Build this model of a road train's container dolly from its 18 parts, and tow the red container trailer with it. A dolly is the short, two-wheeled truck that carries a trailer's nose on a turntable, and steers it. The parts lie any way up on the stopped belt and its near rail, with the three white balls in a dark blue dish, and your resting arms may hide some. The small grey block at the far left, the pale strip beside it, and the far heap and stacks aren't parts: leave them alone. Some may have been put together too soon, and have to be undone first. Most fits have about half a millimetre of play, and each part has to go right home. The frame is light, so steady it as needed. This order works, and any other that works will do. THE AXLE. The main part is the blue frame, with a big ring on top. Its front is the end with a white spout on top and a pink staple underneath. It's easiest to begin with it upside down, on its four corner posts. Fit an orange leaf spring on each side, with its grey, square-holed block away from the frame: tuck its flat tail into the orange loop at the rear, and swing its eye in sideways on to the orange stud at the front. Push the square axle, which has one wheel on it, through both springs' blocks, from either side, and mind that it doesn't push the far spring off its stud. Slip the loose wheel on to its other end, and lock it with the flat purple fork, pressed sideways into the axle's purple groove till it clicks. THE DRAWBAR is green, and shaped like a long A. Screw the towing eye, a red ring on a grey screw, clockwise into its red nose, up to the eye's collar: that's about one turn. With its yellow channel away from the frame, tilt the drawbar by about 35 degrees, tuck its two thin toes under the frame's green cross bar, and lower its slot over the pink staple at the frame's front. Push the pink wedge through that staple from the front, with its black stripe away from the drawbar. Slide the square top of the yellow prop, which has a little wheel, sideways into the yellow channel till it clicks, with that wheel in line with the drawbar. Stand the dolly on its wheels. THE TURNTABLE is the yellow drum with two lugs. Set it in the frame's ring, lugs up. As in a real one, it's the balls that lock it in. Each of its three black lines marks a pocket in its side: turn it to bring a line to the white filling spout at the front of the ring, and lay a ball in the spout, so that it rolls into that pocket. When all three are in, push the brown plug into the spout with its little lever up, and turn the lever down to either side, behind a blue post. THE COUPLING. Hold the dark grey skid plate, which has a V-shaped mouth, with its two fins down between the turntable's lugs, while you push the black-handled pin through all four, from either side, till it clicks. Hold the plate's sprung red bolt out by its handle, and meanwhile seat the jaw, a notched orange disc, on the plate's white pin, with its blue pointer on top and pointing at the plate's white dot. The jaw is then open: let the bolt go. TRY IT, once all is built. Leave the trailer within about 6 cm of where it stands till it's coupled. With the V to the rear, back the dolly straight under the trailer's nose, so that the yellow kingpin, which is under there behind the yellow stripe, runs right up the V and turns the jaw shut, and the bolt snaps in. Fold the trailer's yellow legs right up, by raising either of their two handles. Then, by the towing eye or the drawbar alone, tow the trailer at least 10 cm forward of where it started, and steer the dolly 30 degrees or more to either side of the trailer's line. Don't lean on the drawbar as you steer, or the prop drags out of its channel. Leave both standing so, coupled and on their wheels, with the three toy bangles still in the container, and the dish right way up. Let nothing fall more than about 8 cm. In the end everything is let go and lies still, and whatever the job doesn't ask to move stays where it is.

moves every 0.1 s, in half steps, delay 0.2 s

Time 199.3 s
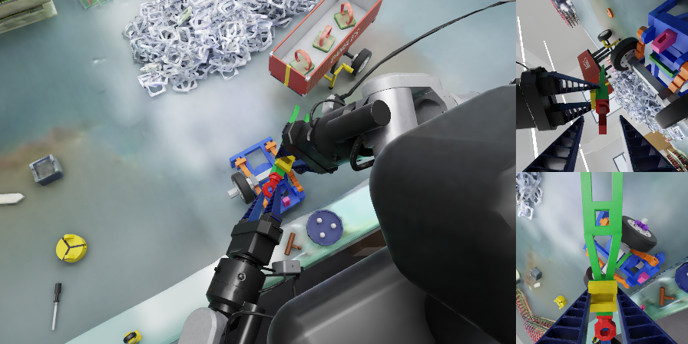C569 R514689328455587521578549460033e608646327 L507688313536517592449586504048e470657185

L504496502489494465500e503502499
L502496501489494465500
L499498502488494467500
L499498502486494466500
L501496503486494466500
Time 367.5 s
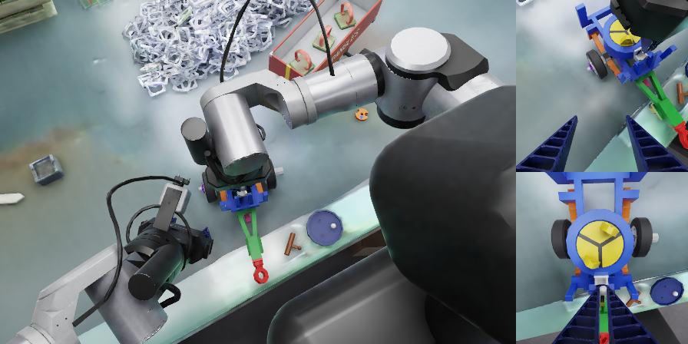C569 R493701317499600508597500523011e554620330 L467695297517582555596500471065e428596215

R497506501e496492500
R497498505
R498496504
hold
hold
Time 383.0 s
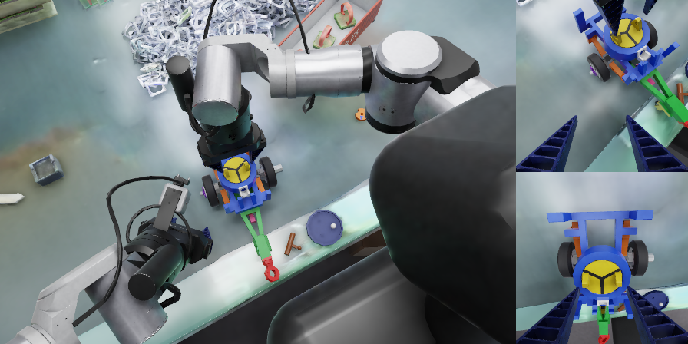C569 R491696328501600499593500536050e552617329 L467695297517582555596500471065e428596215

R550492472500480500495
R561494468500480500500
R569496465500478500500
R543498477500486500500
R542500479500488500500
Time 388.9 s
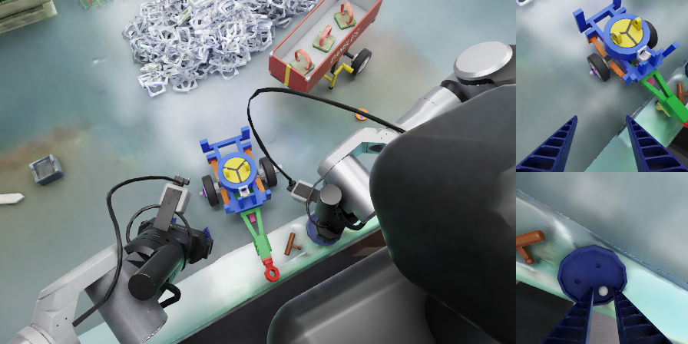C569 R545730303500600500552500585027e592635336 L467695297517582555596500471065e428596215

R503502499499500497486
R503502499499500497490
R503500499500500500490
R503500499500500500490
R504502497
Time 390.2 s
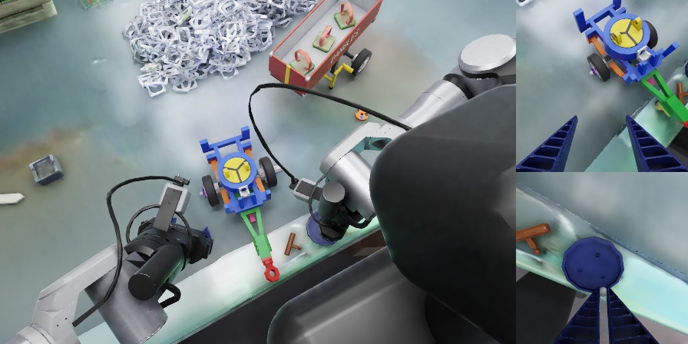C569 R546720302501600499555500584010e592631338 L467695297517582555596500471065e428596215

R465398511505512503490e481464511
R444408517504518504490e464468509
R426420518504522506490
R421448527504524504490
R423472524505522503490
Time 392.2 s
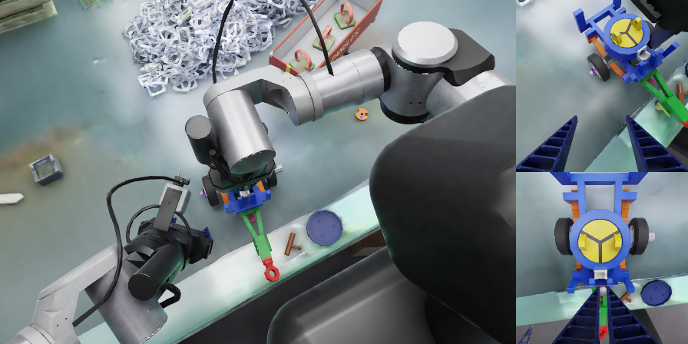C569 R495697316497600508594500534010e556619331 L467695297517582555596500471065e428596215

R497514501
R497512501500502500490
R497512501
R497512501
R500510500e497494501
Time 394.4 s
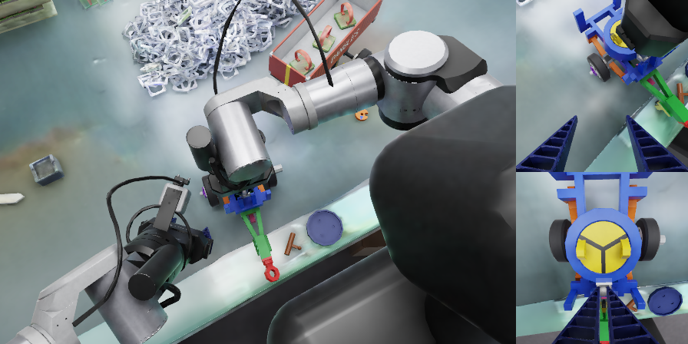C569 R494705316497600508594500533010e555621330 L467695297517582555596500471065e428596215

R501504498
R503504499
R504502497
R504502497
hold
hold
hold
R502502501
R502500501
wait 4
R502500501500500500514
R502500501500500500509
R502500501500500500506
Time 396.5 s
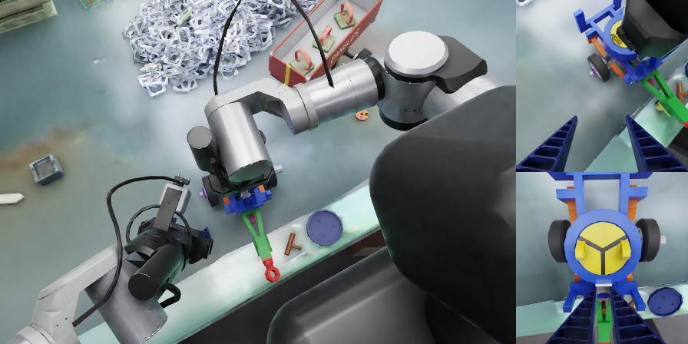C569 R494705316497600508594500534019e555621330 L467695297517582555596500471065e428597215

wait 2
Le500522482
Le500548464
Le504560457
L499502497e508562457
L498508490e511566456
L497512483e516574454
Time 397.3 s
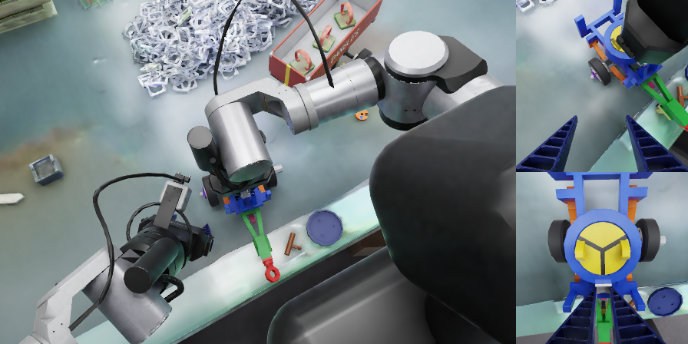C569 R494705316497600508594500534019e555621330 L468694299517581557596500471065e428605210

L497512480e523582451
L494512481e530596446
L492506485e538606443
L490504488
L485504486
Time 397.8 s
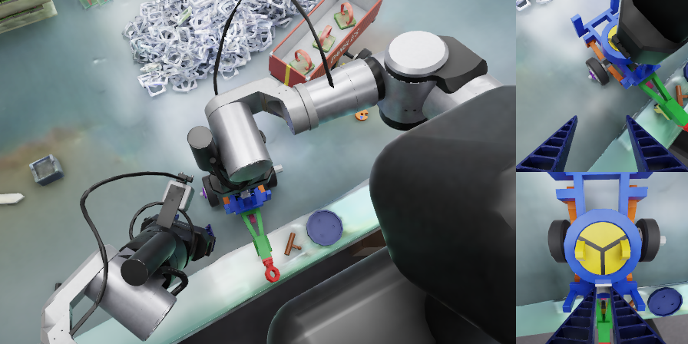C569 R494705316497600508594500534019e555621330 L469695299518581555595500470065e430615205

L487504487e525556463
L488504487e524558465
L487504487
L483504485
L484504483
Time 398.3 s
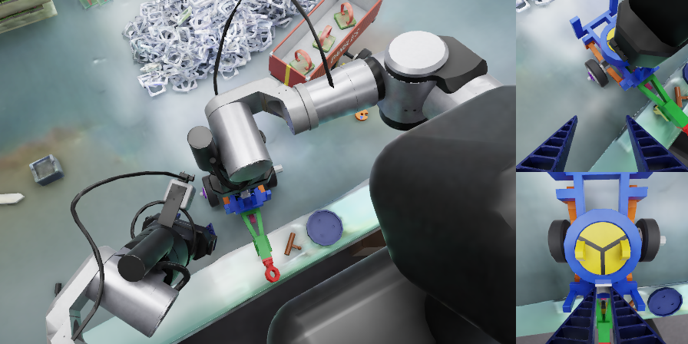C569 R494705316497600508594500534019e555621330 L469694299518581556595500470065e432622202

L488502489
L491500495
L495500497
L496500498
hold
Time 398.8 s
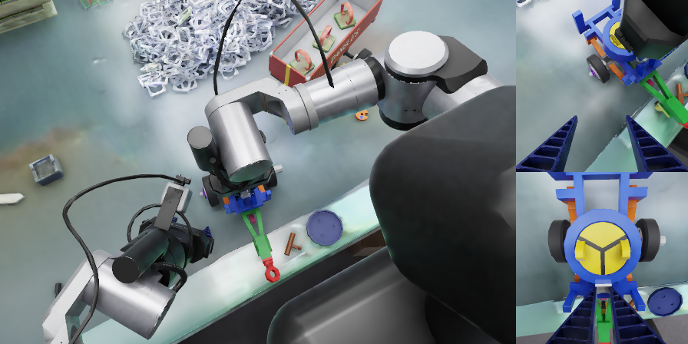C569 R494705316497600508594500534019e555621330 L468695297517582555596500471065e433624201

hold
hold
hold
R499482497
R500466496
R495452497
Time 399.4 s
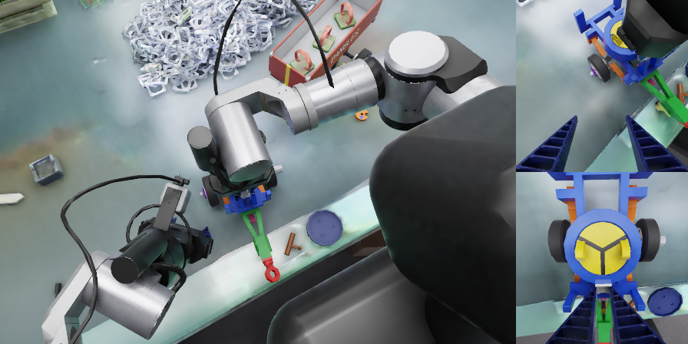C569 R495704316498600508594499533019e556620330 L467695297517582555596500471065e434624200

R495452497
R511460488496516504505
R530466477489530508505
R548478468485532508500
R554484460486532506500
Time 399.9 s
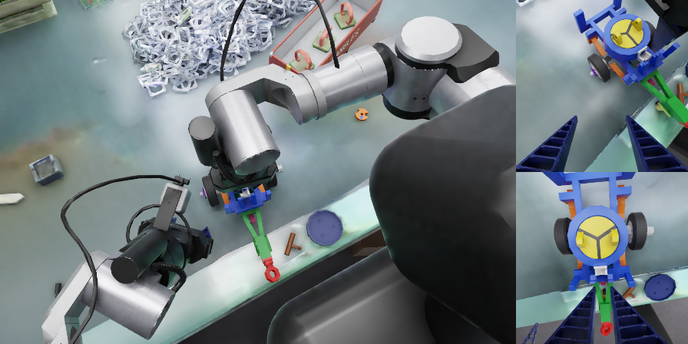C569 R498695314496600505598503522023e560617333 L467695297517582555596500471065e434624200

R532492472491518504500
R532494472491516504500
R547496465488528505500
R535498475491518504500
R531514475491516504500
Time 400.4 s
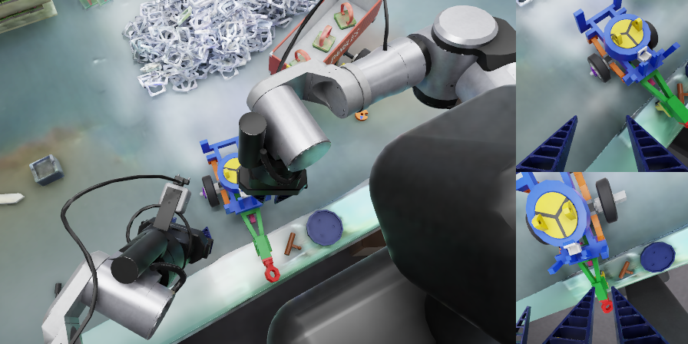C569 R510693306493600496600507496023e573620339 L467695297517582555596500471065e434624200

R537528472488524505500
R539530472490520502500e551540497
R526542480493514501500e537544489
R517556484494512504500
R521562486493514501500
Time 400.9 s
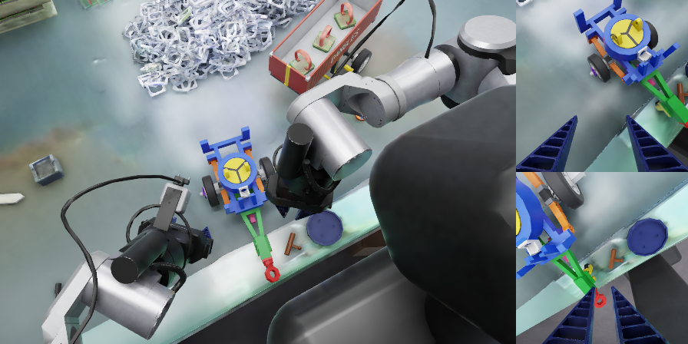C569 R518700300489599490597509479023e585627339 L467695297517582555596500471065e434624200

R514542489494510499500
R506536496497506501500
R502536501
R505536498498504499500
R500528500
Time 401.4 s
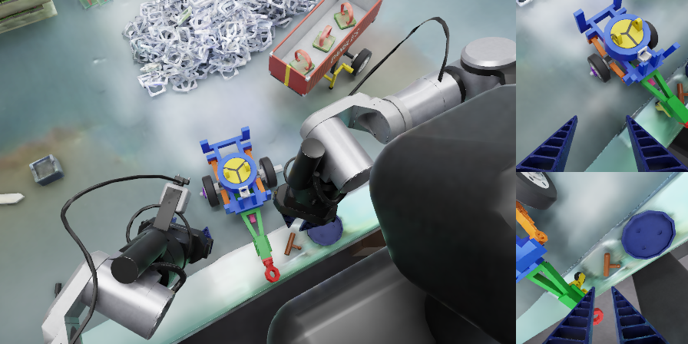C569 R521712298487598487595508471023e590634337 L467695297517582555596500471065e434624200

R498522499497502501500
R498516499
R500514500
R497512501500502500500
R498512499
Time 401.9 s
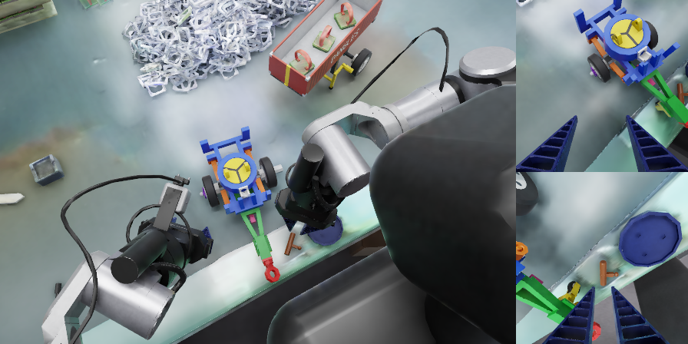C569 R522717297487598486595508469023e592638335 L467695297517582555596500471065e434624200

R497512501e505516491
R498512499499502502500e506516492
R496504500
R496500503
R496500504
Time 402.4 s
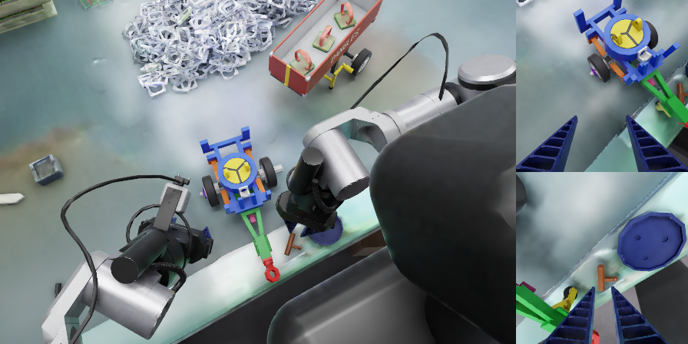C569 R522720297487598485594508468023e593640334 L467695297517582555596500471065e434624200

R496500503
R496498503
R496498503
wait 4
R496516498
R494530495
R498534490
R499528493501500498500
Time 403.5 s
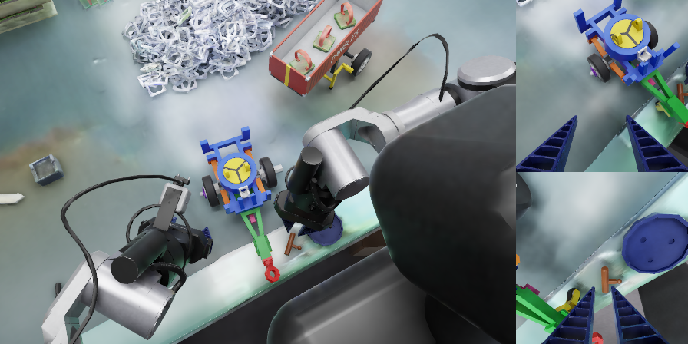C569 R521723297486598486594509468023e592641333 L467695297517582555596500471065e434624200

R500518496
R500514496
R500516496
R501516494
R502514496
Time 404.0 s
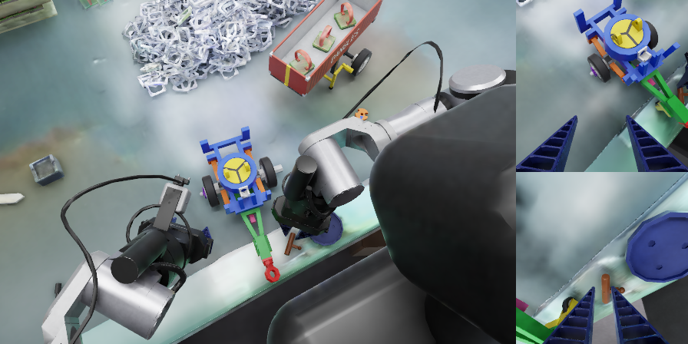C569 R520728296486598486594509467023e591643331 L467695297517582555596500471065e434624200

R502514496
R502516496
R501510494
R502504496
R504504497
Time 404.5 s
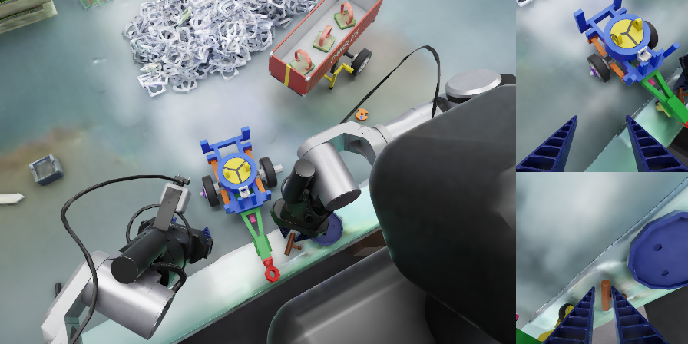C569 R520730296486598486594509468023e590645330 L467695297517582555596500471065e434624200

R504504497
R503504499
R503504499
R504504497
R504504497
R503504499
R503504499
R504504497
R504502497
R503500499
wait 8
R503500499499498497476
R503500499499498497476
R497500501500500500489
R498500499500500500490
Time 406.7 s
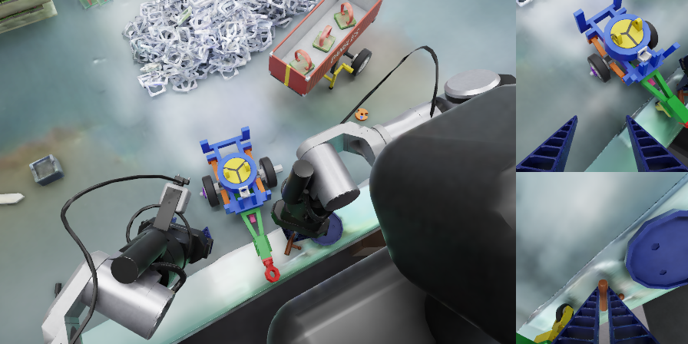C569 R520730295488598485594507468011e590644331 L467695297517582555596500471065e434624200

R500500500500500500490
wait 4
R498474499
R497448501
R488428519501498503490
R486424533499496502490
R479420550498492499490
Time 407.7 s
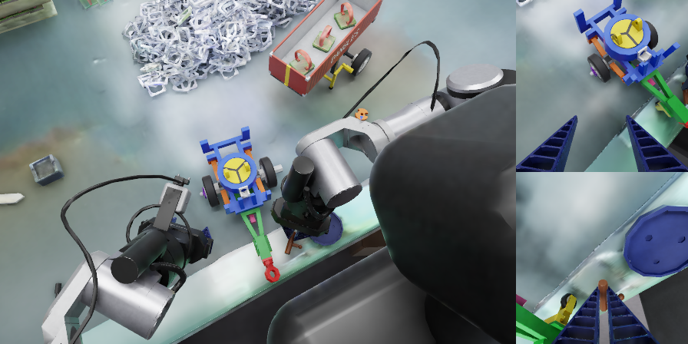C569 R520722296488598485595506468011e589641333 L467695297517582555596500471065e434624200

R476420557497492496490
R474420565499494497490e477462515
R475422563499492497490e476466512
R475422559496492498490
R475420559497492496490
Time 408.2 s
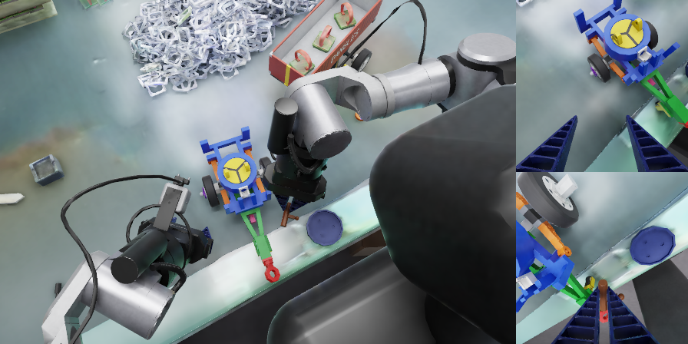C569 R516702309493598481597502476011e585630338 L467695297517582555596500471065e434624200

R476420560497494496490
R475420559496494498490
R484452537
R492484512
hold
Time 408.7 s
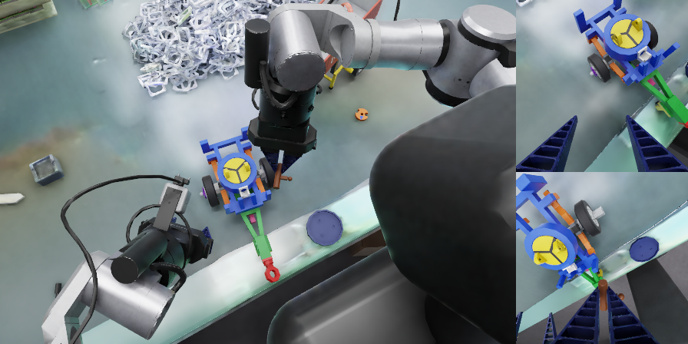C569 R511684323496598478598500482011e578620340 L467695297517582555596500471065e434624200

hold
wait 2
L525488508501496485463
L548476515499492470463
L553470524499492466477
L552468526499492466495
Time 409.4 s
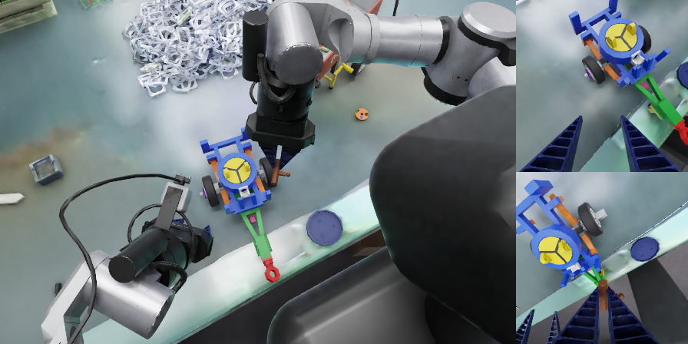C569 R511684322497597478598499482011e577620340 L473693298524580555596489474033e434626201

L552470526497492465500
L553470524497494467500
L551472524495494466500
L552472522493494465500
L546476521493494470500
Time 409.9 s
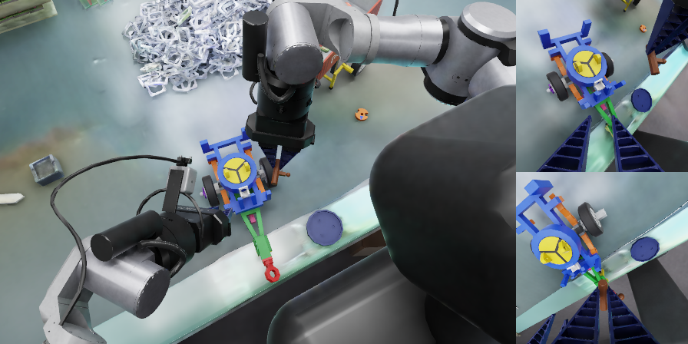C569 R511684322497597478598499482011e577620340 L488685304546571554588457481028e434631206

L540478518493496474500
L533482514495496479500
L515490510498498490500
L514494507497500492500
L516492508496498489500
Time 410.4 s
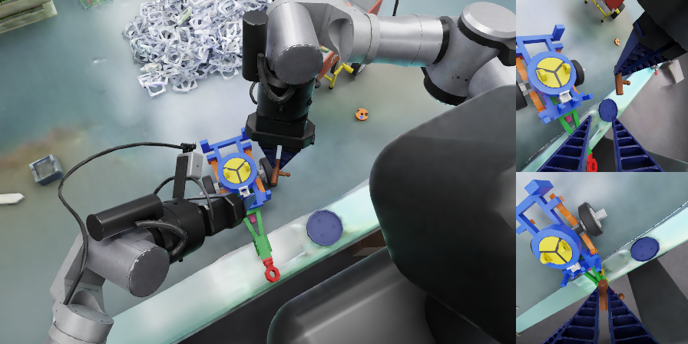C569 R511684322497597478598499482011e577620340 L497680307558562553578439487028e436636210

L516492508496498489500
L512492506497498492500
L511494505496500494500
L511494505496500494500
L511494505498498495500
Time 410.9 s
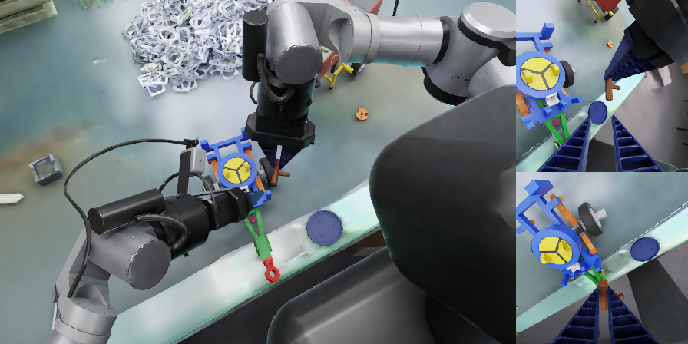C569 R511684322497597478598499482011e577620340 L501678309562559551573432489028e436638212

L512494504498498495500
L509496505498500495500
L504498502
hold
hold
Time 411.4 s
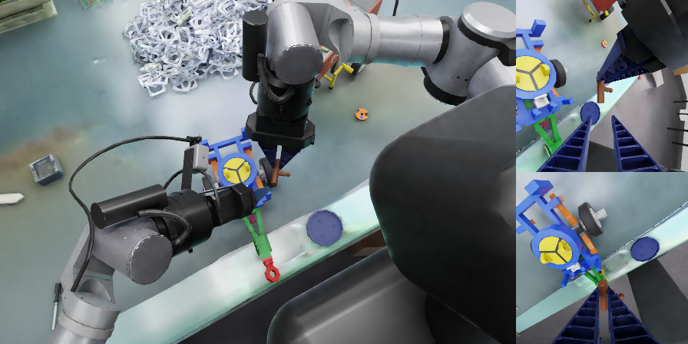C569 R511684322497597478598499482011e577620340 L503677310565557551570429491028e437640214

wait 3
L510510512
L520518519
L520516517
L515512514
L512510515502500501500
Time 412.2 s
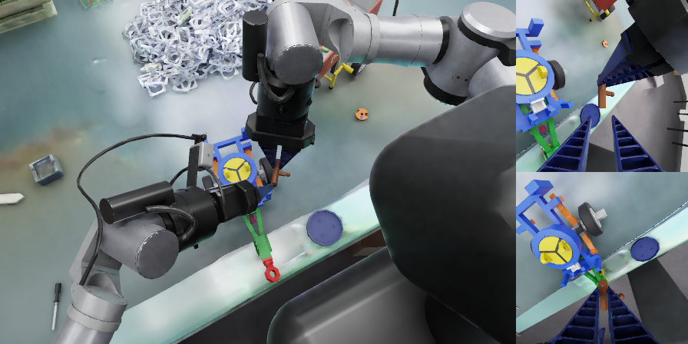C569 R511684322497597478598499482011e577620340 L506680312565557550570429491028e438642217

L512510513
L511508510
L509506509
L509504509
L509506509
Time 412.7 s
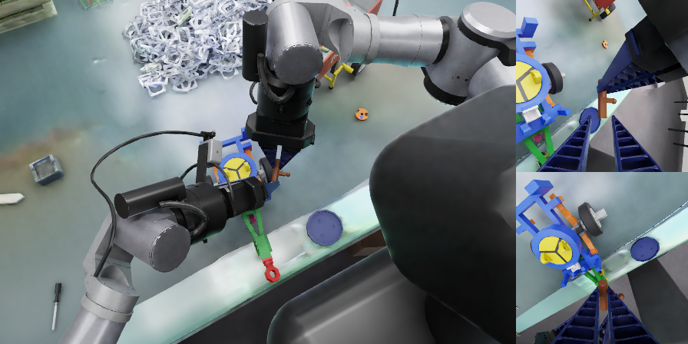C569 R511684322497597478598499482011e577620340 L509683314564557551570429491028e440644220

L509506509
L506504505
hold
hold
hold
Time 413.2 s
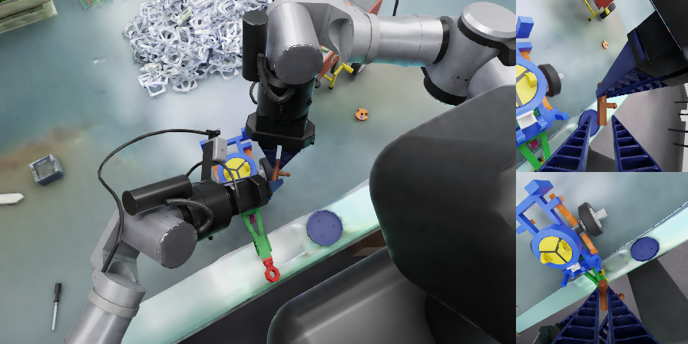C569 R511684322497597478598499482011e577620340 L510684316564557551570429491028e440646221

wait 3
L500500500500500500472
L500500500500500500472
L500500500500500500486
L500500500500500500490
L500500500500500500490
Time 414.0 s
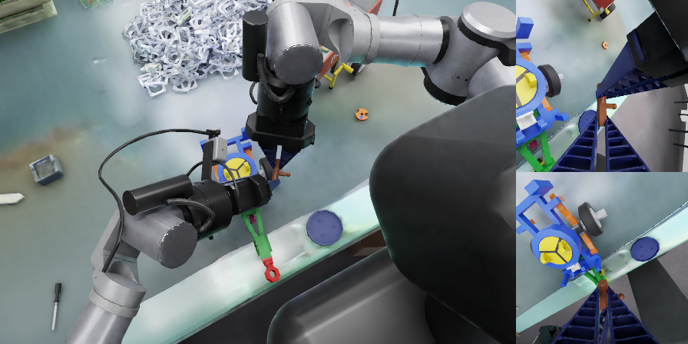C569 R511684322497597478598499482011e577620340 L510684316564557551570429491011e440646221

L500500500500500500490
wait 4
R500500500500500500514
R500500500500500500508
R500500500500500500505
hold
hold
hold
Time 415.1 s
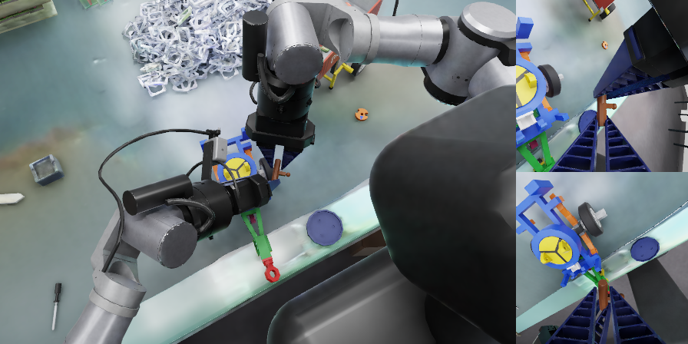C569 R511684322497597478598499482019e577619340 L510684316564557551570429491011e441646220

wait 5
R500476504 L493506496496488489490
R501452512 L488514492493476478490
R500440518 L485520486490472475490
R503440517e500446509 L487518487491474473490
R516472517505486507500e528460512 L487516487492474471490
R531508523511474514500 L484520487490474470490
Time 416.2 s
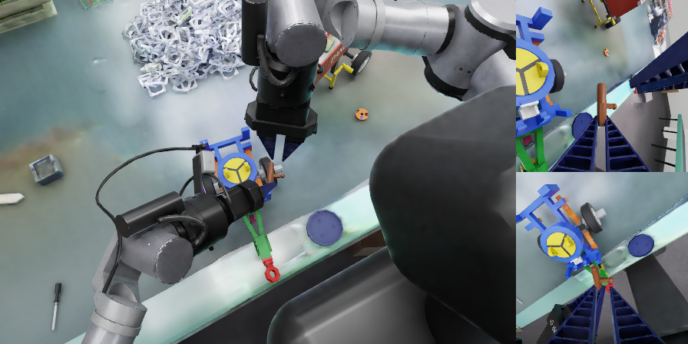C569 R511673324497597477598499483019e579615341 L508686314564549560557418506012e444649211

R542524515512470517500 L484520487490474470490
R540522514512470517500 L483520489492474471490
R538520513512470517500 L482520486493476470490
R538520513512470517500 L482522486491478469490
R538520513514470516500 L481522488491478469490
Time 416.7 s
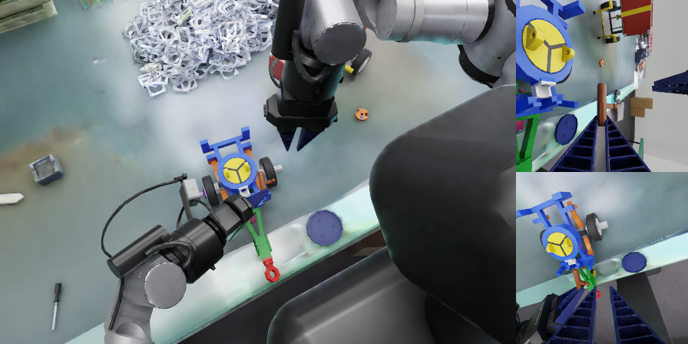C569 R520676329487598485598515510019e592612343 L505690312561536571530407521012e452653200

R536520514514470516500 L481520488494478468490
R537520512514470516500 L482522486492478467490
R538520513515470514500 L482524486492480467490
R539520511518470514500 L482522486495482466490
R538520513518472514500 L479522487493482465490
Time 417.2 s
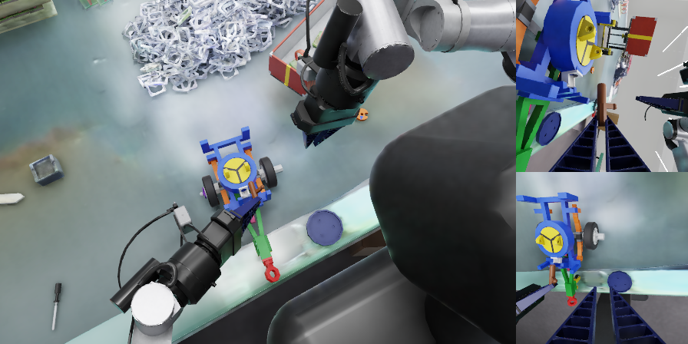C569 R529681333475597493588525539019e609613341 L501694309556523580497404529012e464658193

R539520511518472514500 L487516491495490479490
R538520513518472514500 L495506497498496495490
R539520511519470512500 L498500499
R539520511521472511500
R539520511521472511500
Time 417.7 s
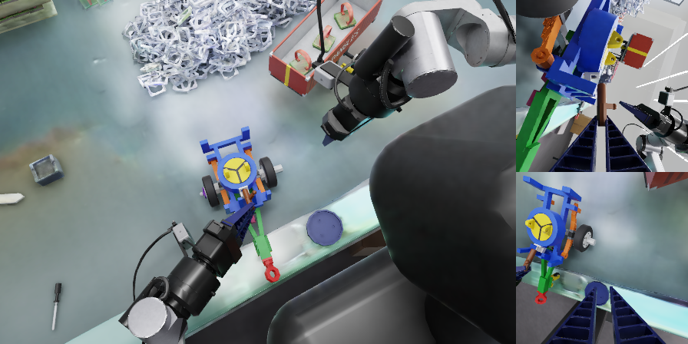C569 R538686337464593502570526566019e625611336 L498697308552517584480407531012e471661191

R540522509520472510500
R541522512521474508500
R540522509523474507500
R538522508521476506500
R534518504516480504500
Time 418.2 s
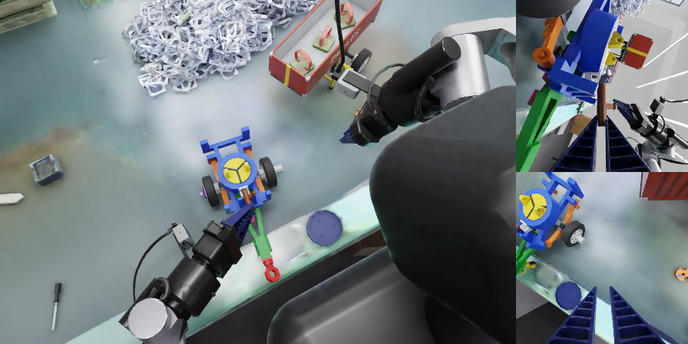C569 R547690342453588511549515586019e638605328 L498697308552517584480407531012e471661191

R529516504513484502500
R516510499506492501500
R514510498506494501500
R513508502507492504500
R518510500506492501500
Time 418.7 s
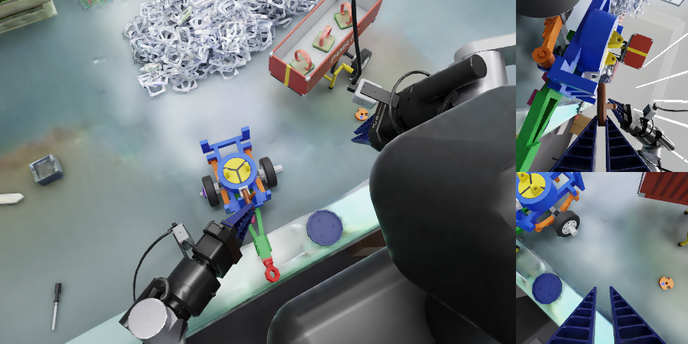C569 R552693344449584515537506593019e643601323 L498697308552517584480407531012e471661190

R516508504506492501500
R515508501506492501500
R514508503506494501500
R513508500506494501500
R510506498
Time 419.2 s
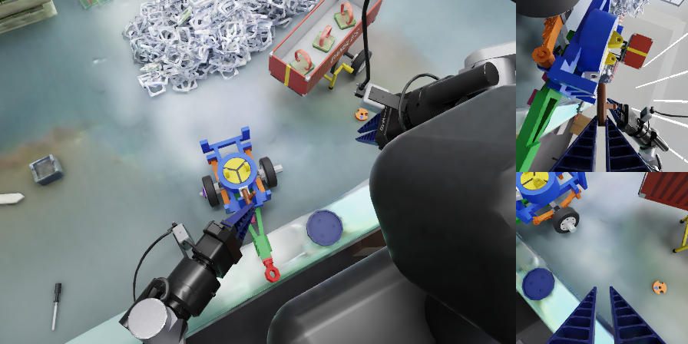C569 R555694345446582516530501595019e645598321 L498697308552517584480407531012e471661190

R506504496
hold
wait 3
R476502481498488499500
R449504468498478499500
R440500467499478502500
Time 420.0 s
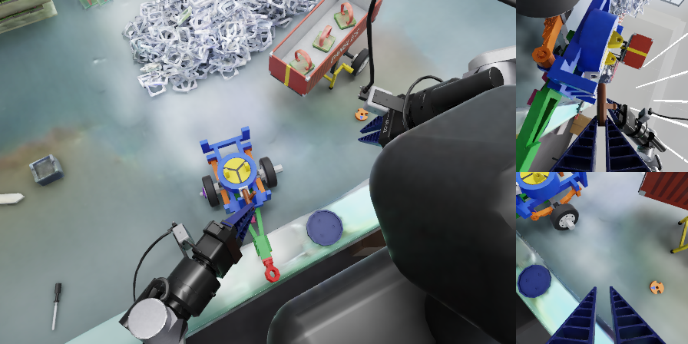C569 R555695343446583514525500597019e644600321 L498697308552517584480407531012e471661190

R442502468499478502500
R439502465499478502500
R445500468498480504500
R445502468498478504500
R440504467499476502500
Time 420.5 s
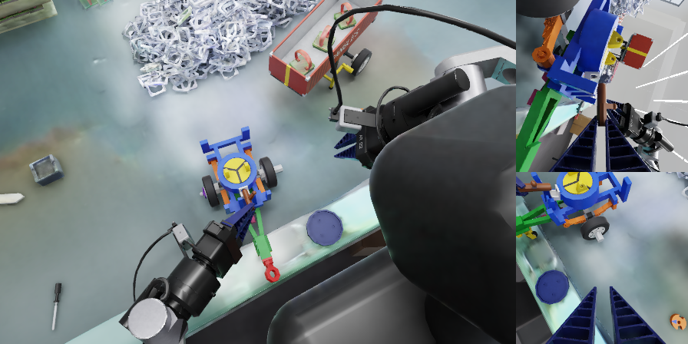C569 R539696334442581502505501600019e637610327 L498697308552517584480407531012e471661190

R442502468499478502500
R444500469498478504500e461544516
R445502468498478504500e460544513
R447500471499482506500
R467500486500488504500
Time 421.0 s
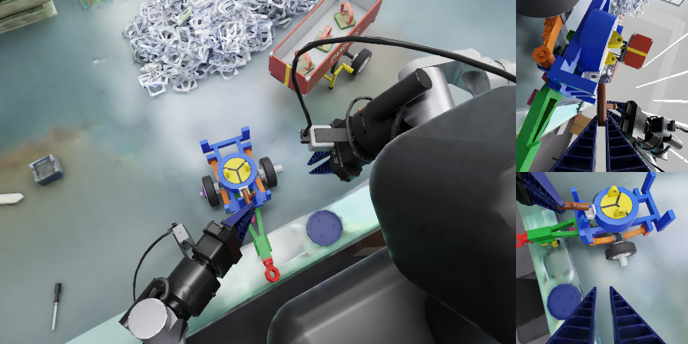C569 R525697324441580488484503599019e628619332 L498697308552517584480407531012e471661190

R475502487499490502500
R473500486499490502500
R472500484499490502500
R479502489499492502500
R482502491
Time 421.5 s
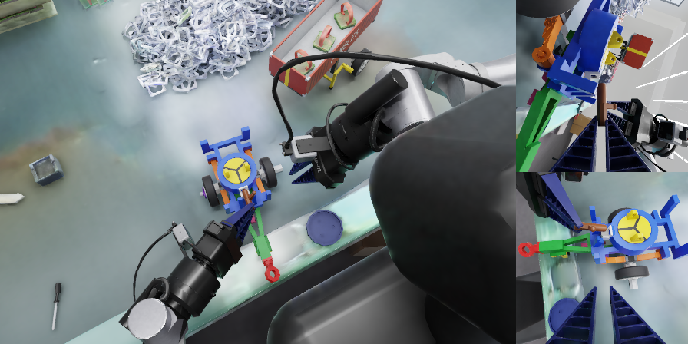C569 R517697320440578481473503596019e621624335 L498697308552517584480407531012e471661190

R486500493500496500500
R488500494502494501500
R489500495
R489502495500496500500
R488500494
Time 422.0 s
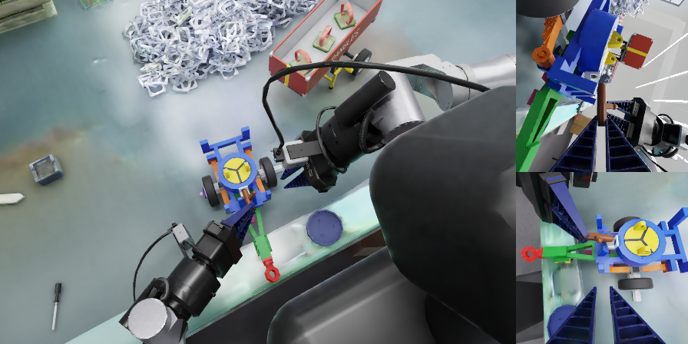C569 R513697318440577479469502595019e617626336 L498697308552517584480407531012e471661190

R493500496499498502500
hold
hold
hold
hold
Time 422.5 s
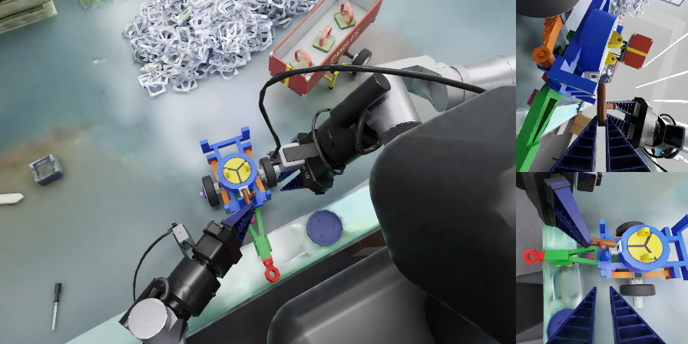C569 R512697317440577477467502594019e615628336 L498697308552517584480407531012e471661190

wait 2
R488514496
R480526495501500498500
R479526489
R483520494
R488512496
R492510498
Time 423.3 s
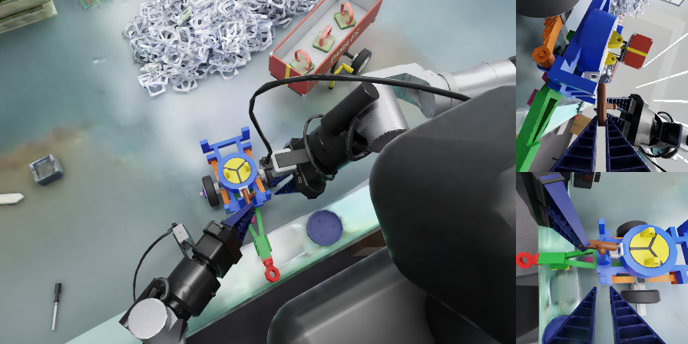C569 R508702316441577478467502594019e612631336 L498697308552517584480407531012e471661190

R490510497
R491510495
R491510495
R491510495
R491510495
